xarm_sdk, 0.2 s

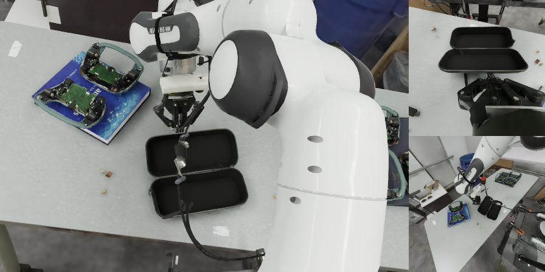R 549 34 49, -56 -7 -82, -12 99 -1, 0. Camera 10 199 888, 52 -23 -82, -13 -97 18
arm.set_servo_cartesian([549.4, 34.2, 49.0, -179.4, -34.6, -173.5])
arm.set_gripper_position(0)

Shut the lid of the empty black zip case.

arm.set_servo_cartesian([538.2, 33.7, 73.6, -179.6, -34.6, -173.5])
